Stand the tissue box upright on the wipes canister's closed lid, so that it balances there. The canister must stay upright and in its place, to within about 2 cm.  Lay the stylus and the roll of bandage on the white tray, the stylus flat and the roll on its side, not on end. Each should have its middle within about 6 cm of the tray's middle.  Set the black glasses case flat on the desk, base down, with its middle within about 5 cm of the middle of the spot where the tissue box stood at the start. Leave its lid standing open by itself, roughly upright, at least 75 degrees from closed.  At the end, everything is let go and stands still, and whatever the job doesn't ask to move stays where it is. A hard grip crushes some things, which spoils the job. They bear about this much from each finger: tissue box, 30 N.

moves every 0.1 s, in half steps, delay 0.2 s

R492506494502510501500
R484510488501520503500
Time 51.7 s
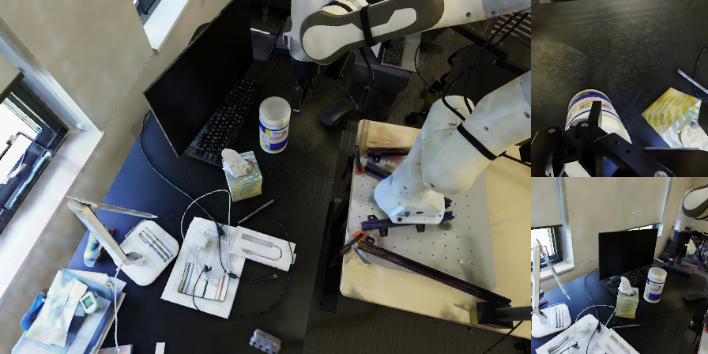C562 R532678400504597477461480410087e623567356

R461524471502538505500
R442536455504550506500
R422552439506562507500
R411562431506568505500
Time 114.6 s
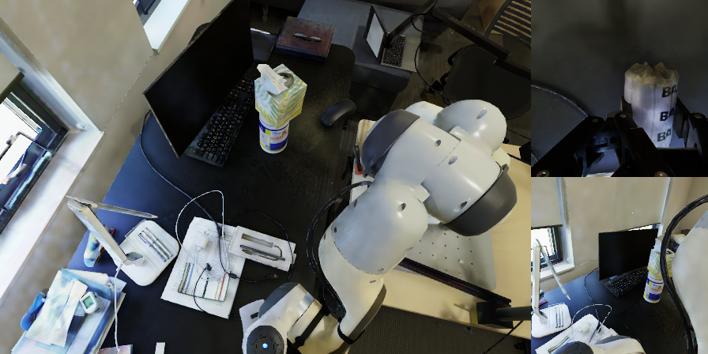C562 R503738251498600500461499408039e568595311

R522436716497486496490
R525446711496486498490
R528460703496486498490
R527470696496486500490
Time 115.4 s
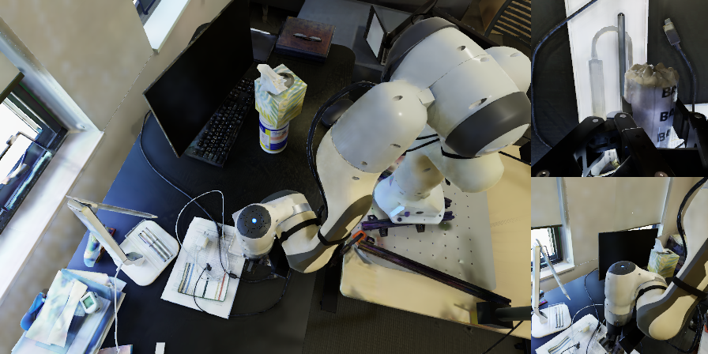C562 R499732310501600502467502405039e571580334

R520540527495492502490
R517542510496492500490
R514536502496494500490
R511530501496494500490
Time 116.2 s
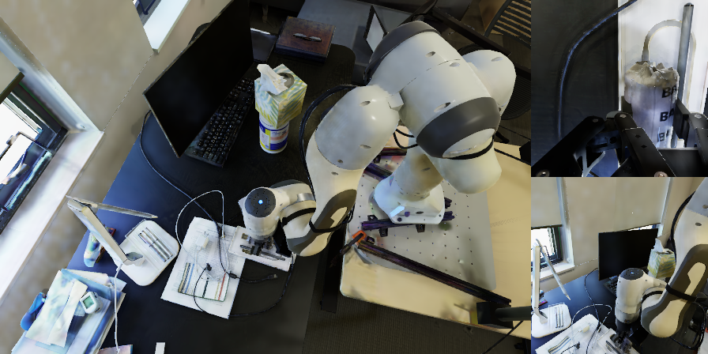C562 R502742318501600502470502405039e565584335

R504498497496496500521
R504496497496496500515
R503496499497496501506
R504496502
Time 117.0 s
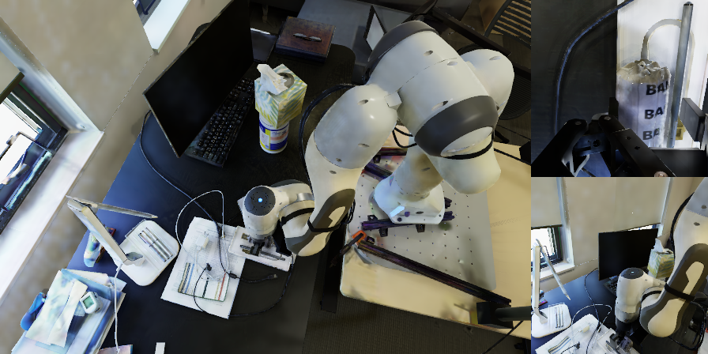C562 R502742317500600500472500404060e565584336

R505496503
R504494502
R502494501
R502494501
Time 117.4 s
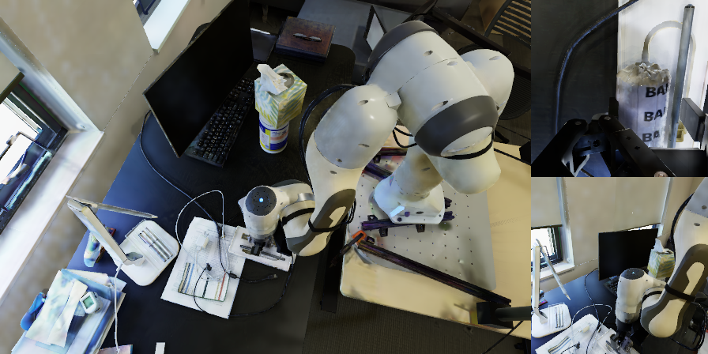C562 R502742318500600500472500404060e565584336

R500494500
R502496501
hold
hold
hold
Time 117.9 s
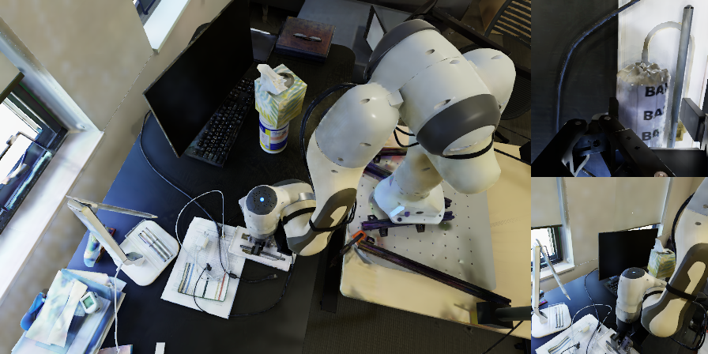C562 R502742318500600500472500404060e566583336

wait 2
R500480500
R500458500
R504424511501504498500
R512398521501508498500
R532402559501522498500
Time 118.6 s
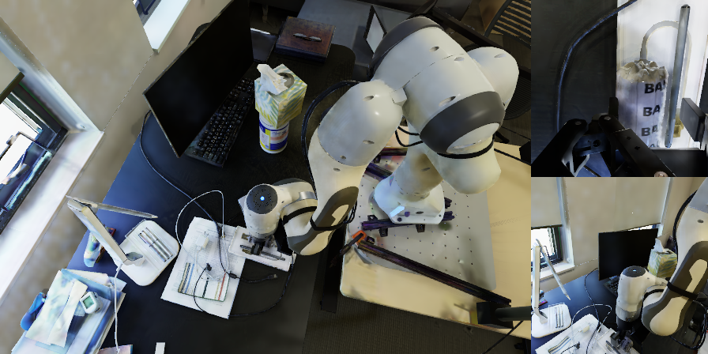C562 R502738317500600499471499404060e569581338

R551414590501534498500
R569444621502548496500
R581464638500556496500
R584482646499560497528
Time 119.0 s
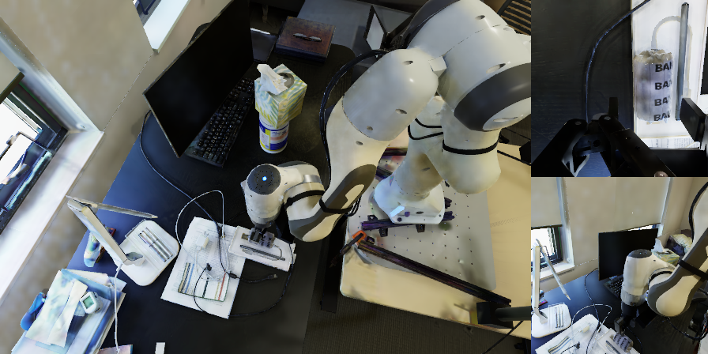C562 R505726328500600500460499409060e580574343

R584490646499562497527
R581494642500562500525
R580496639502562501515
R584498637504562502506
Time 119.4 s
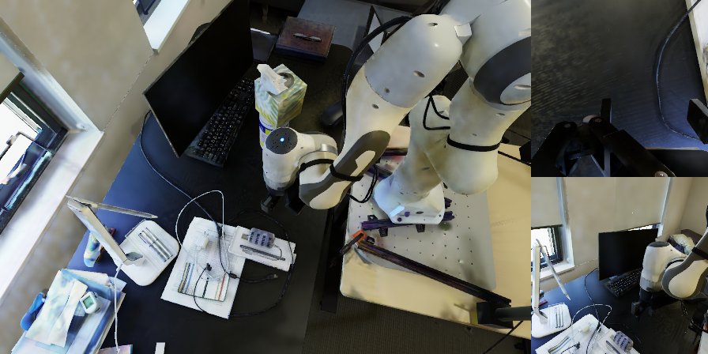C562 R518725351502600499434501425081e589570351

R587500636504560500500
R590502633504560500500
R593504632504558500500
R596508629507558499500
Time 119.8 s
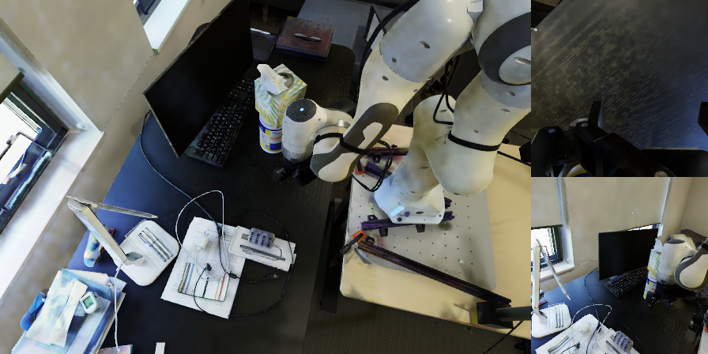C562 R531726372504600499415503448087e596568358

R602510627507556499500
R602508625507558499500
R602508625507558499500
R597502627509560500500
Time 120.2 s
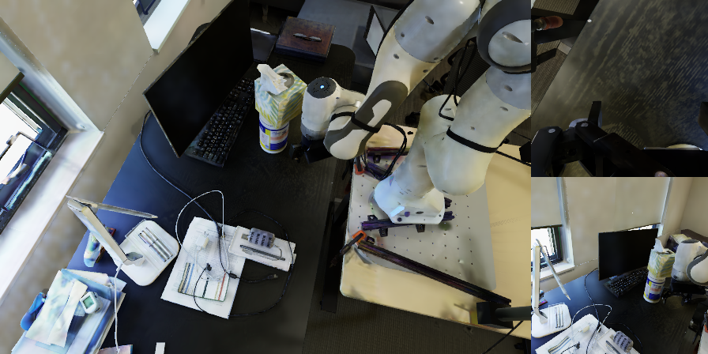C562 R548728392506600500404506474087e601568363

R594498630510562502500
R586494631514566504500
R584490632515568505500
R573488636518570504500
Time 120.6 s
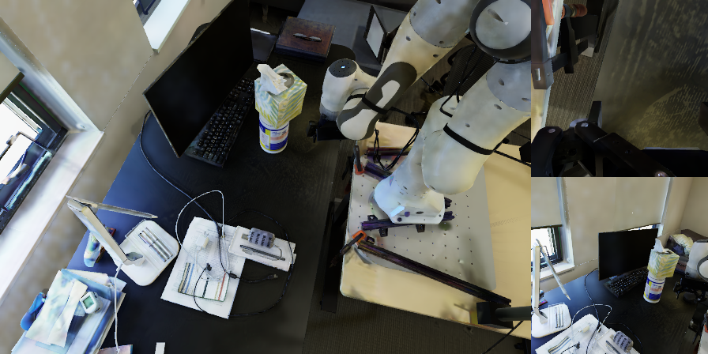C562 R563728410506600501400506505087e605568366

R566490642518572504500
R550496643518574500500
R538506644518574495500
R521516629515566492500
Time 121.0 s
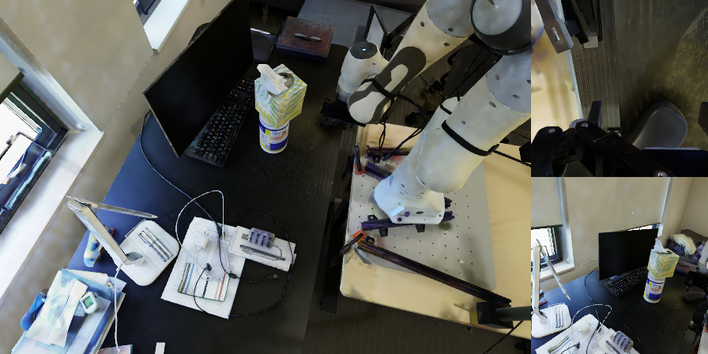C562 R573725427503600506408500540087e607568369

R507524616512558488500
R501528596510546487500
R497528581508536488500
R496524565505528489500
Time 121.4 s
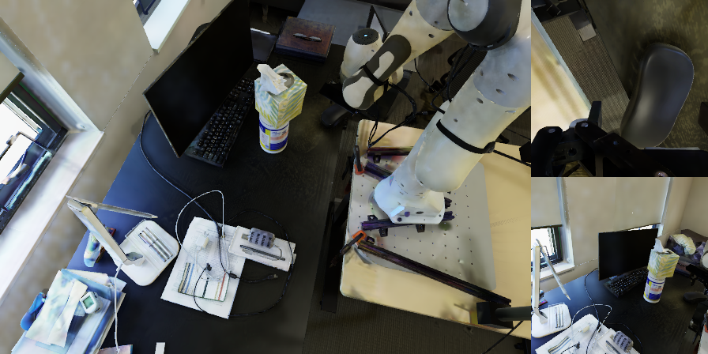C562 R576726442507599510425499566087e600570373

R494520555504524491500
R497516540503516493500
R499512530502512492500
R501510522501508494500
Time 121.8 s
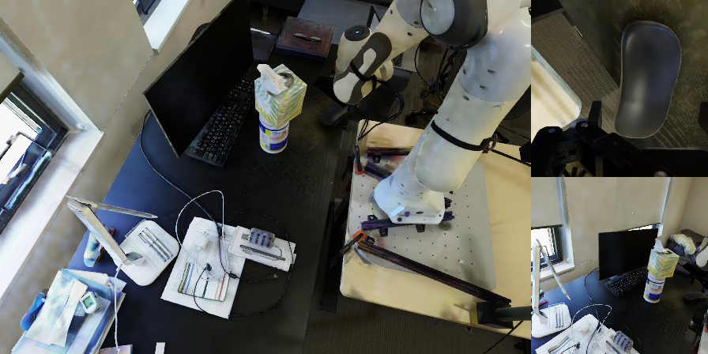C562 R575728448510599511432499574087e593572377

R500508518501506494500
R499506515500504496500
R499506515500504496500
R499506515
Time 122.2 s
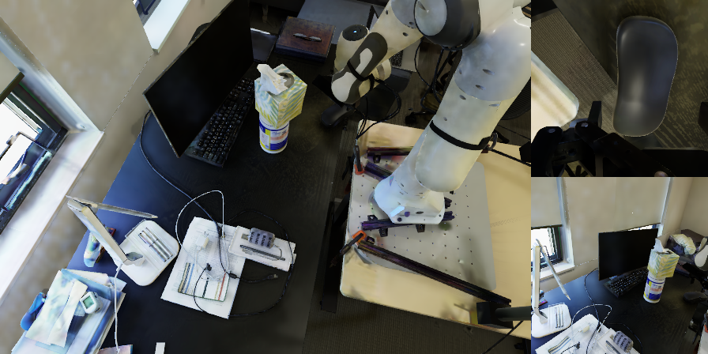C562 R575728449511599511434499575087e591573378

R499506511
R501504507
hold
hold
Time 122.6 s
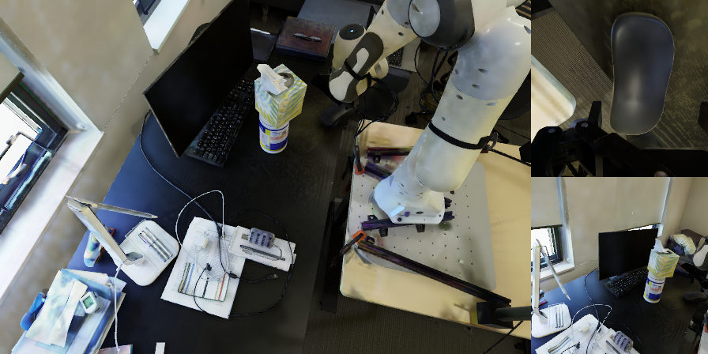C562 R575729451513599511435500576087e590574379

hold
hold
R499498497
R499498497
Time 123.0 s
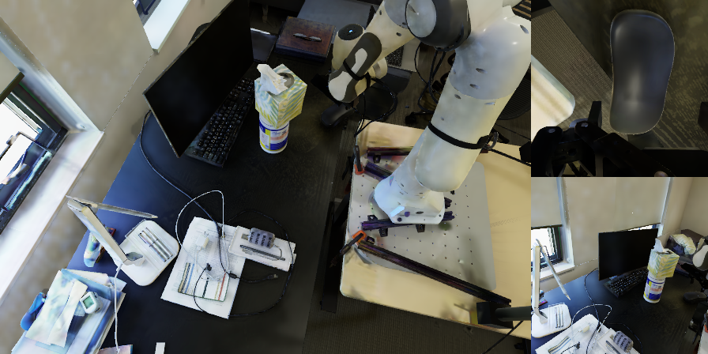C562 R575729451514598511435500576087e589574379

R499496497
R499496497
R499496497
R499496497
R499496497
R499496497
R499498497
hold
R502498496
R502500496
R502500496
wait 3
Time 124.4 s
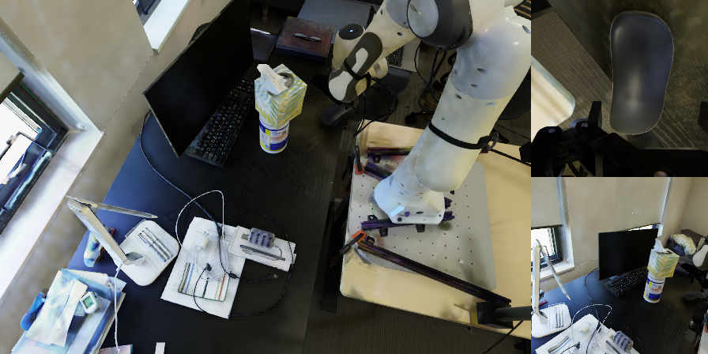C562 R575729451513599511435500576087e590574379

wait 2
R502520501
R503538499501502498500
R504566502
R506590507
R509598513
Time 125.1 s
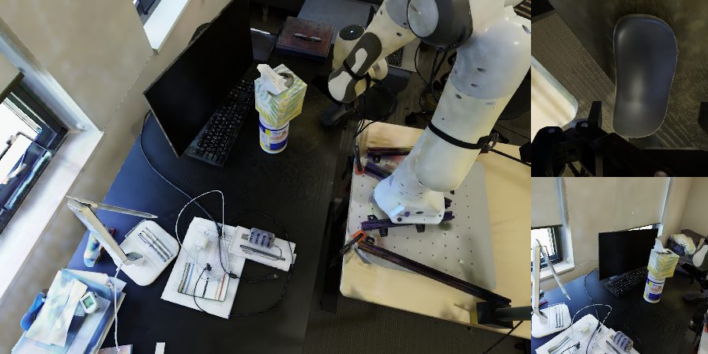C562 R575731450512599510436500577087e588576381

R513598519
R510584525
R505572527
R502562525
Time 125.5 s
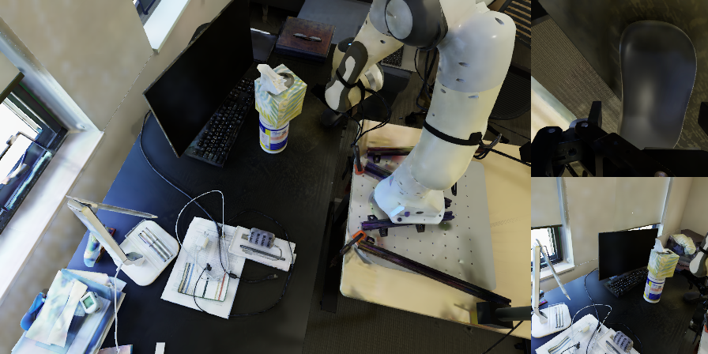C562 R577742449513599510436501577087e582581387

R501558522
R500546520
R499536517
R498528514
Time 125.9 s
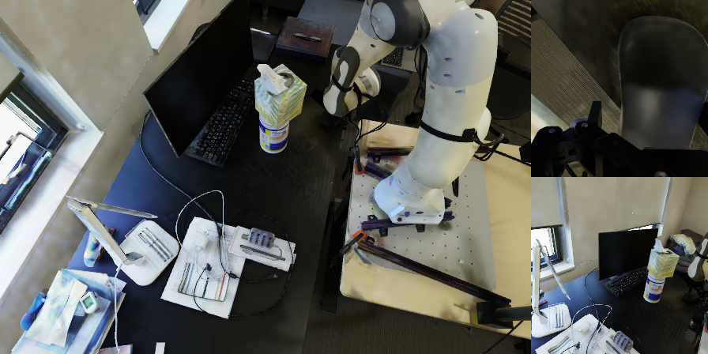C562 R578747450514599510436501577087e578585392

R496522514
R498514510502500501460
R499506506502500501460
R498500504500500500460
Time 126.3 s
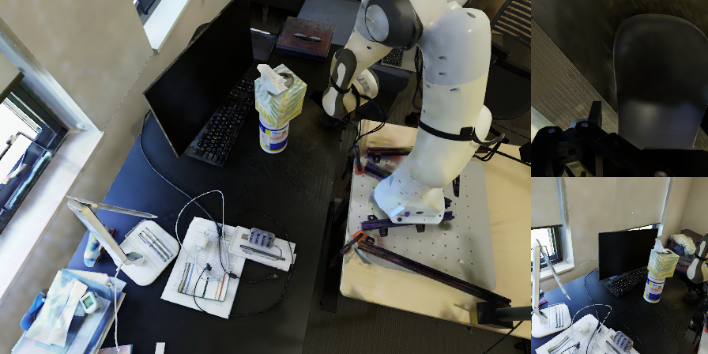C562 R577750452513599511436501577085e577587394

R499496502500500500460
R500496500500500500460
R500496500500500500460
R500496500500500500460
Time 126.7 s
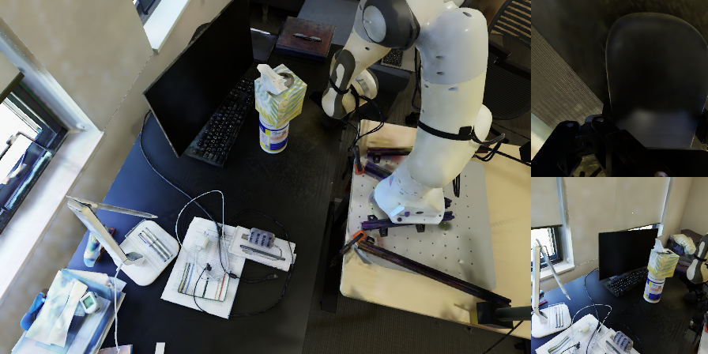C562 R577750452513598511436500577069e577588395

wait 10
R501498498
R502498496
R500498496
R500498496
R500498496
R500498496
R500498496
R500498496
R502498496
hold
hold
hold
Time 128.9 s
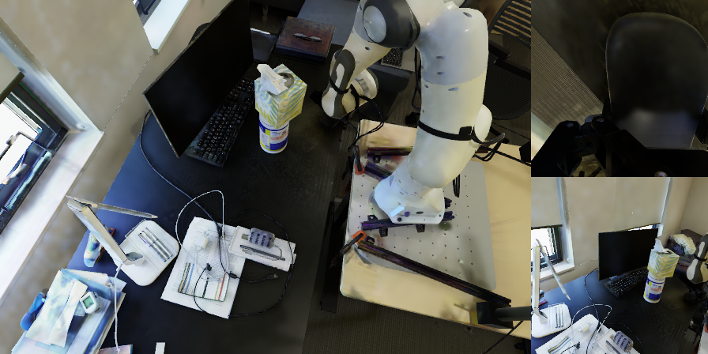C562 R577750452513598511436500577069e577588395

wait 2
R500482500
R500464500
R499434493499494502490
R497408483499488502490
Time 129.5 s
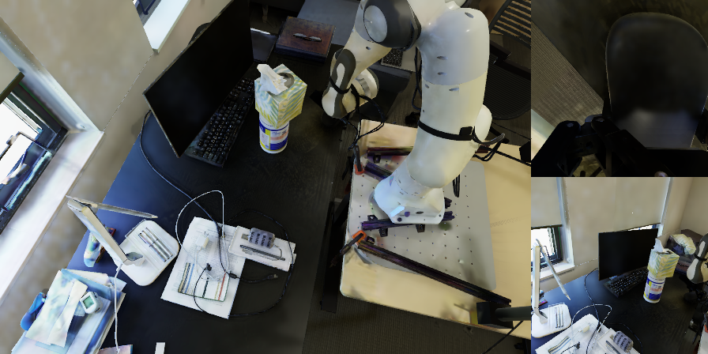C562 R578749452514598511436500577069e578586392

R501408452496466505490
R502418421492446507490
R489442387488434507490
R478462368488428507490
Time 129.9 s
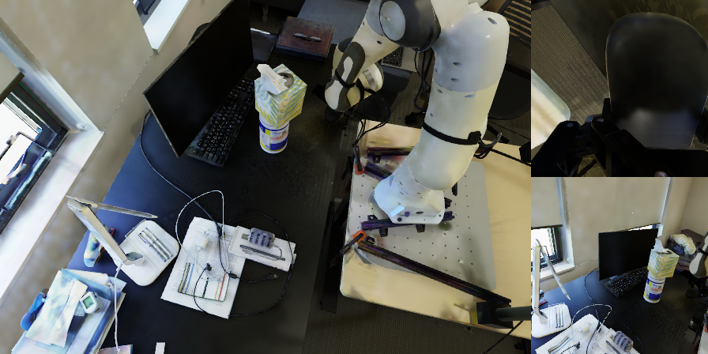C562 R577737449512599511426501568069e584579384

R453478356487428505490
R432490353489432504490
R416498354490436502490
R407504359491440500490
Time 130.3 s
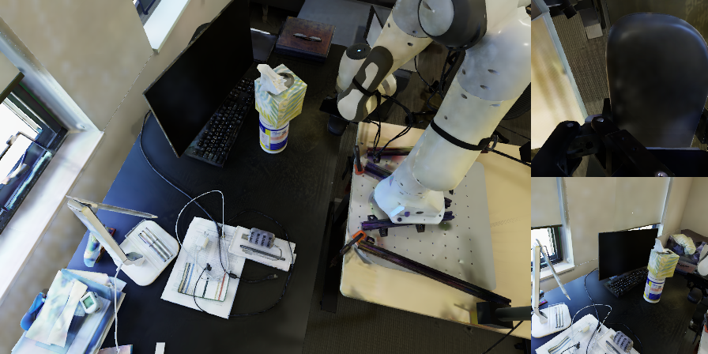C562 R573734428507600506407504537069e593572375

R401506363494444499490
R398506368496444498490
R395504371498446499490
R390502371500448500490
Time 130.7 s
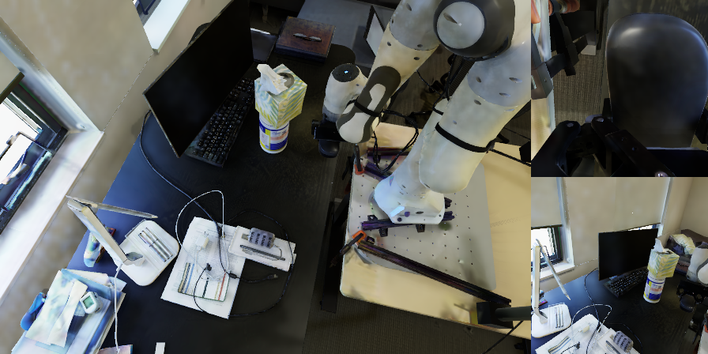C562 R559735405506600503400506506069e593570369

R385498373503450504490
R379494377505450504490
R368490385506450507490
R361488391505450509490
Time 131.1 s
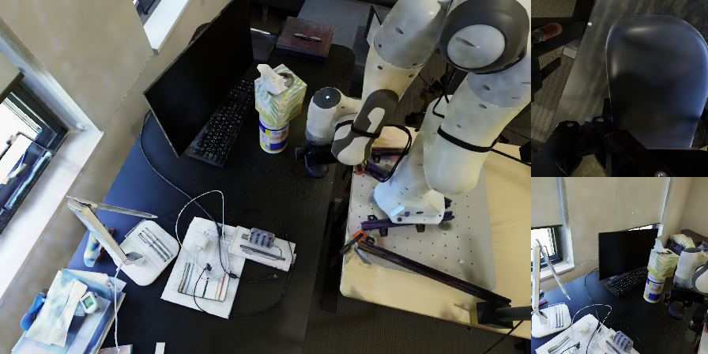C562 R544735384504600504403505477069e589571362

R348492409506452510490
R338498426506454510490
R327512469509458509490
R319524505510462507490
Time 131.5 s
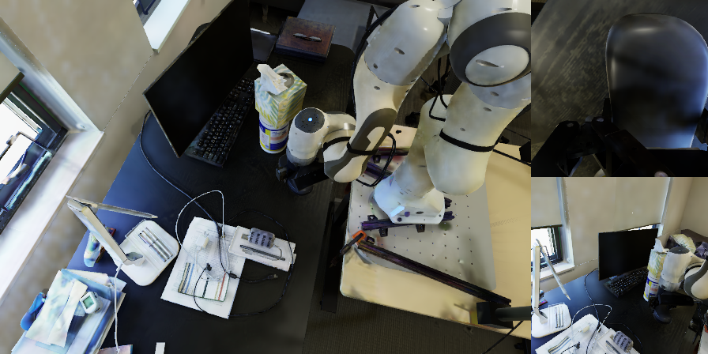C562 R524731368496600507412500452069e585571357

R326542537511470505490
R335556555512476503490
R368574551510482502490
R397588545508486502490
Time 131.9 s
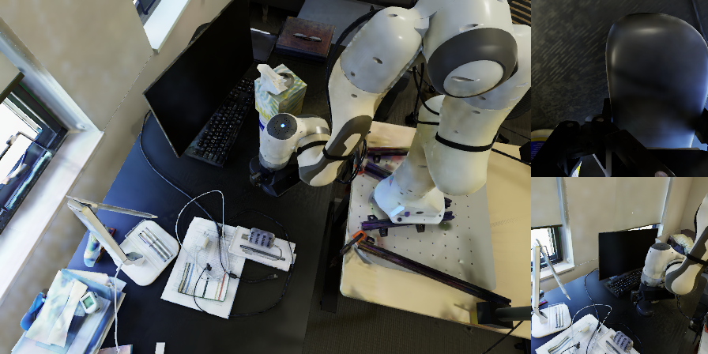C562 R501730369490599510421498439069e575576356

R431590529504490500490
R452588517504494502490
R464576510
R471564504
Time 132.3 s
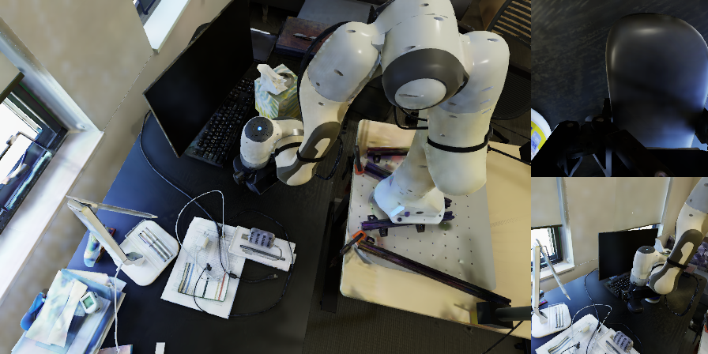C562 R491739374491599513424501435069e563583357

R475554502
R477548498
R478546496
R479544497
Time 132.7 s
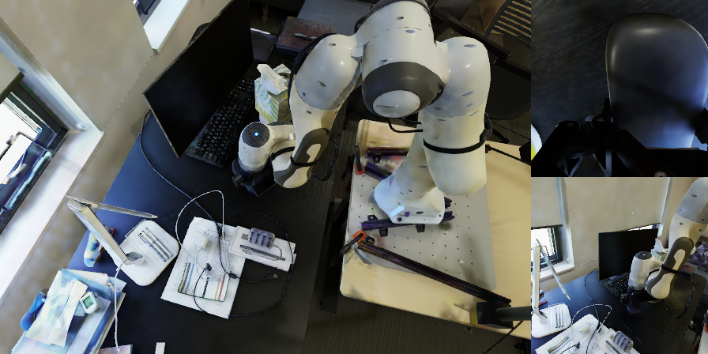C562 R490744375491599513424502435069e558588357

R479538497
R481532498
R481528498500500504515
R482524496500500504515
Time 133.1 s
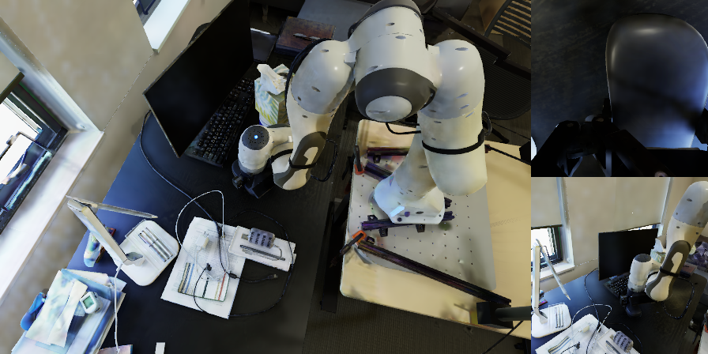C562 R490747375491599513425502434069e556589356

R482524496498500504515
R482524496498500504510
R486524496
R491520496
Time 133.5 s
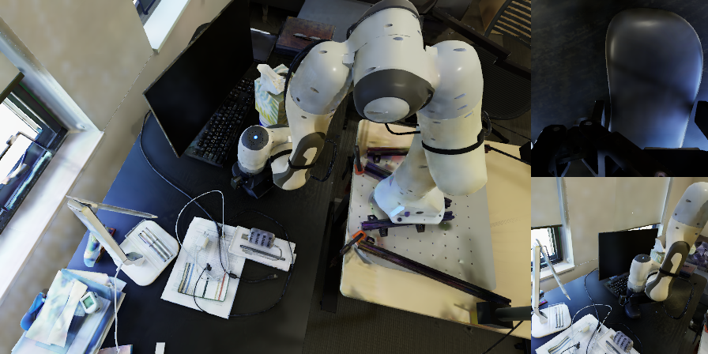C562 R488747375490599513425501434084e555591356

R496514498
R498506499
hold
R500494500
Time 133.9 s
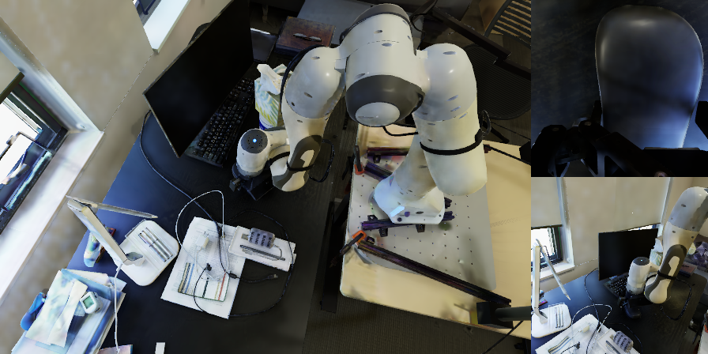C562 R487751375489599513425501434084e553593356

R501494498
R501494498
R503494499
R503494499
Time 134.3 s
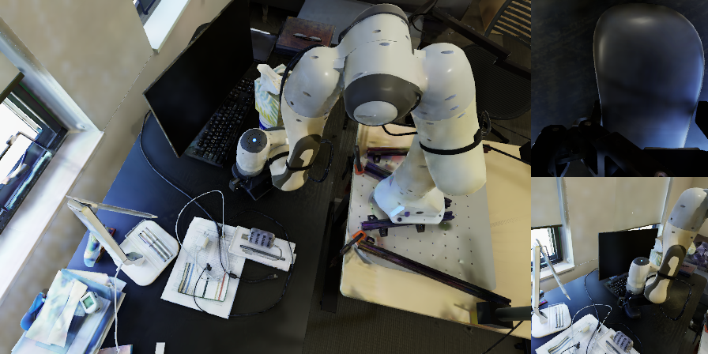C562 R487751375489599513425500434084e553593357

R503494499
R503494499
R503494499
R503494499
R503496499
R504496500
R506498501
R506500501
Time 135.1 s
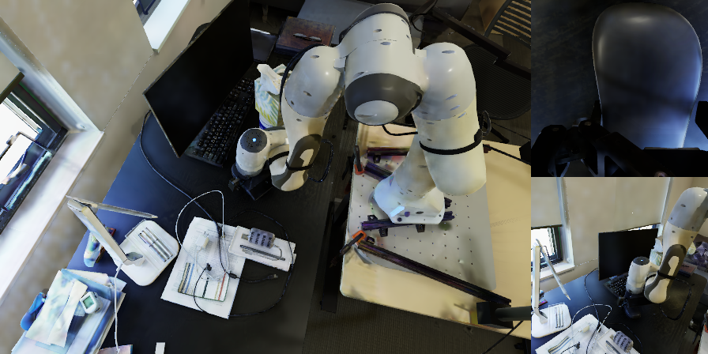C562 R487750375489599513425500434084e553593357

R506500501
R506500501
R504500500
hold
hold
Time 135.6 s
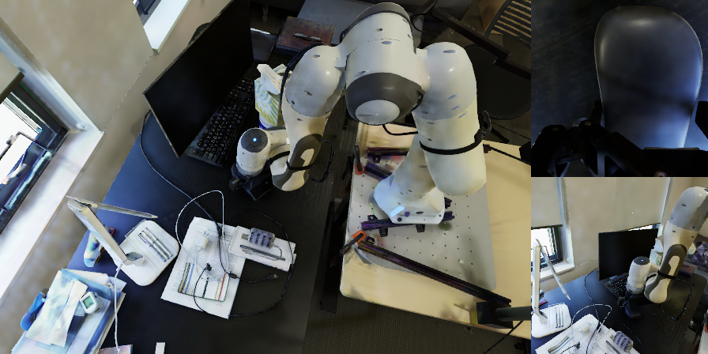C562 R487750375489599512425500434084e553592357

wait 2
R504488502502498501500
R508474502502494501500
R511468501502494501500
R513464501500492500500
R512472503
